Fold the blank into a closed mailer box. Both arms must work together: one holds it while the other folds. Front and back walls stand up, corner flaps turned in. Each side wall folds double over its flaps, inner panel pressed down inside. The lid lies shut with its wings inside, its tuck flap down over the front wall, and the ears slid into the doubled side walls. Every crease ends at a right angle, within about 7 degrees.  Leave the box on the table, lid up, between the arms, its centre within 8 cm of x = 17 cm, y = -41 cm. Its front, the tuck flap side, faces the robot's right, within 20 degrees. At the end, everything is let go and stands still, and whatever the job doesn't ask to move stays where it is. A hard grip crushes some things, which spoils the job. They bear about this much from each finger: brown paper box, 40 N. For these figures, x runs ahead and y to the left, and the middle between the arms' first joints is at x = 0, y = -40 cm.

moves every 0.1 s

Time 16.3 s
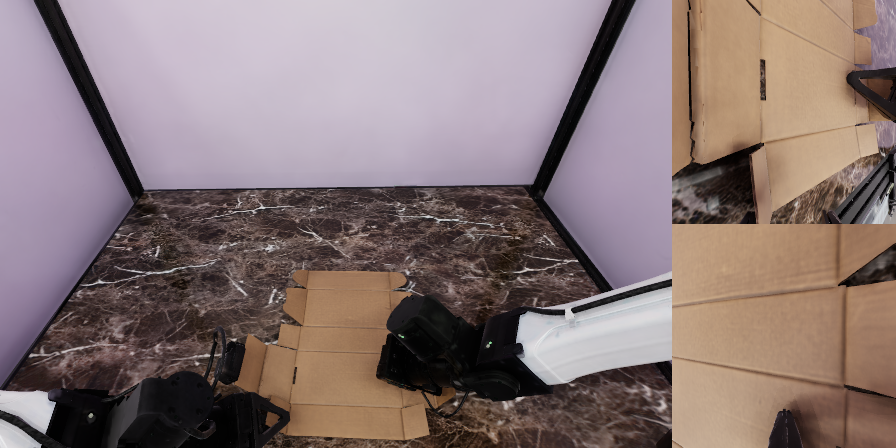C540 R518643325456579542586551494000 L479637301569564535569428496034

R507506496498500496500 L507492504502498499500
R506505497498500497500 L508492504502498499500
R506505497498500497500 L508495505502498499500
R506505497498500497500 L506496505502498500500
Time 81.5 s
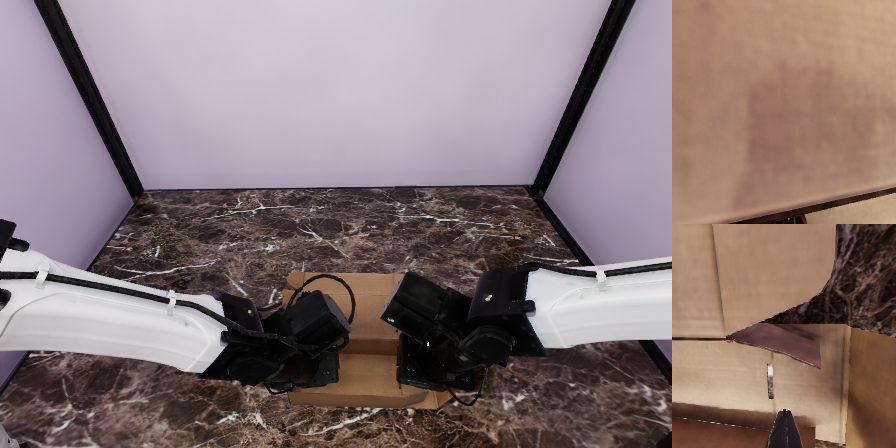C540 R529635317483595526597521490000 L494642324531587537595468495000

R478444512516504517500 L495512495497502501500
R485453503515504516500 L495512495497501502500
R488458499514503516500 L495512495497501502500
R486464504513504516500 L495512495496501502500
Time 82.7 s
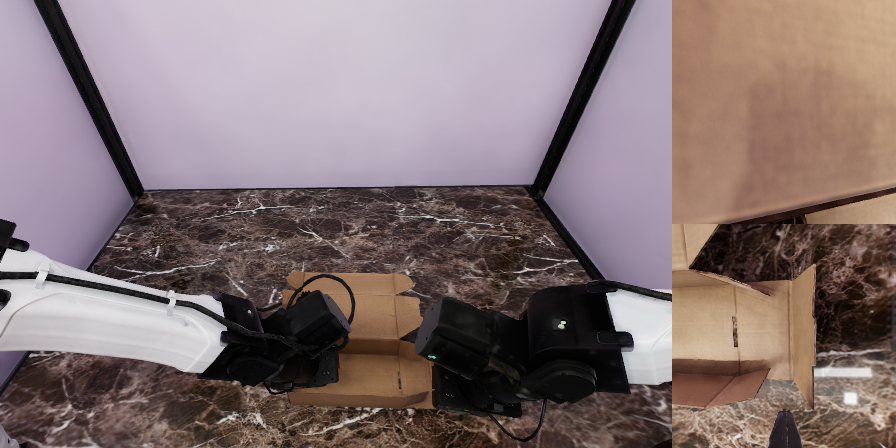C540 R539629307486594531598518491000 L494642324532587538595468495000

R476471510511503518500 L495511495497501502500
R474471513511503518500 L495512495496501502500
R471471515511503518500 L495512495496501502500
R469471516510503518500 L495512495497501502500
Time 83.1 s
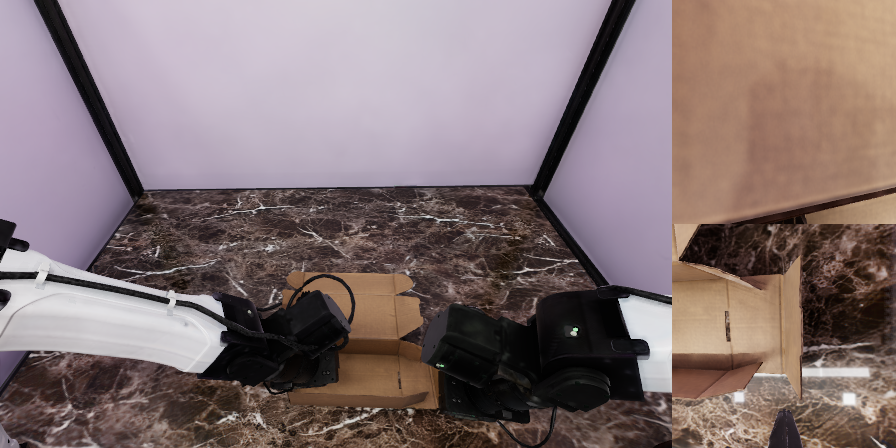C540 R541629306486594532598517491000 L494642324532587538595468495000

R468472516510503518500 L495512495497502502500
R468471516510503518500 L495512495497502502500
R468471517510503519500 L495512495497501502500
R468472516510502518500 L495512495496501502500
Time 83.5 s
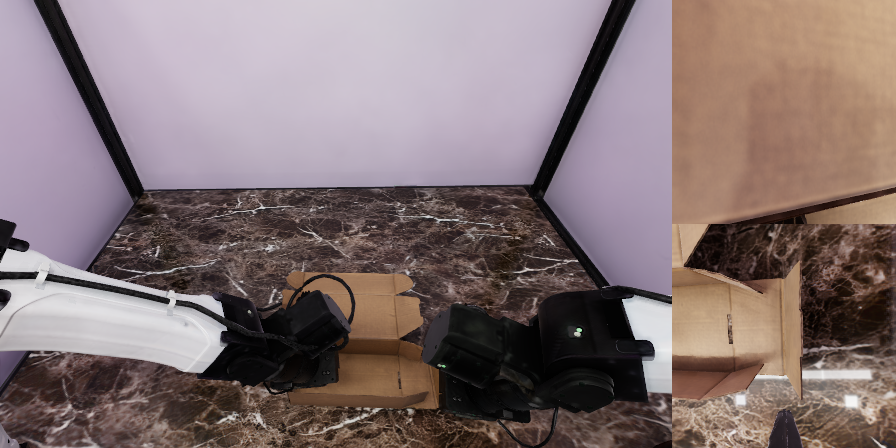C540 R540627306485593534598519490000 L494642324532587538595468495000

R469475515508502517500 L495512495496501502500
R472480512507501514500 L495512495497502502500
R476486509504500511500 L495511495497502502500
R483492506503500508500 L495512495497501502500
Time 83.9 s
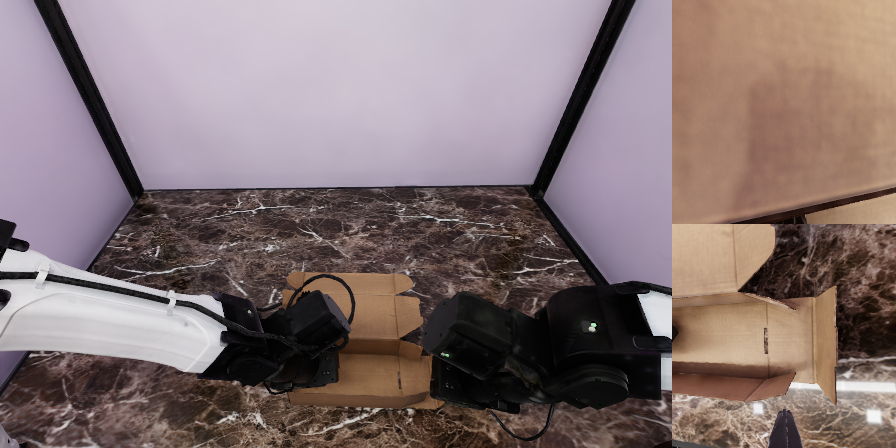C540 R535623309477589539595529490000 L494642324532587538595468495000

R488495504502500506500 L495512495496501502500
R493498502501500503500 L495512495496501502500
R497500500 L495512495497502502500
L495512495497502502500
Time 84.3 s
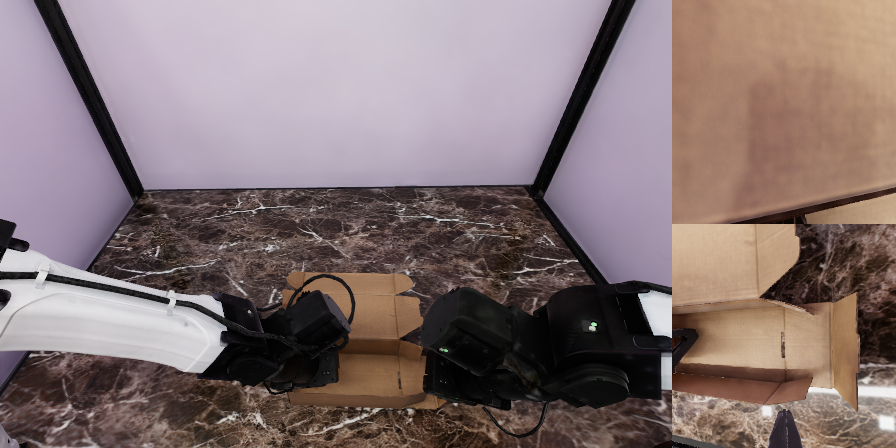C540 R533621310473587541594534491000 L494642324532587538595468495000

L495511495497501502500
R501502499 L495512495496501502500
R501502500 L495512495496501502500
R501502500 L495512495497502502500
R501502500 L495511495497502502500
R501502500 L495511495497501502500
R501502499 L495512495496501502500
R501501500 L495512495496501502500
L495512495497502502500
L495512495497502502500
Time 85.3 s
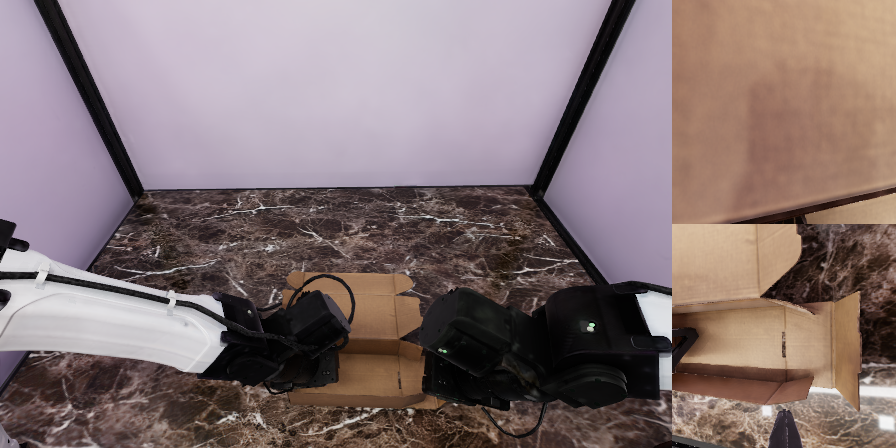C540 R532622310473587541594534491000 L494642324532587538595468495000

L495512495497501502500
R502501499 L495512495496501502500
R502501499 L495512495496501502500
L495512495497502502500
L495512495497502502500
